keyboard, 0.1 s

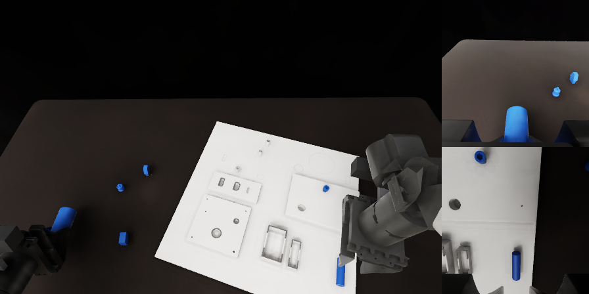R 226 487 104, 2 100 8, 95 0 -30, 34. L -329 521 172, -1 33 94, 100 -1 1, 29. Camera 559, 0 80 59, 100 1 0

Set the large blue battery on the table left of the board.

R> x1 L> f3 x29
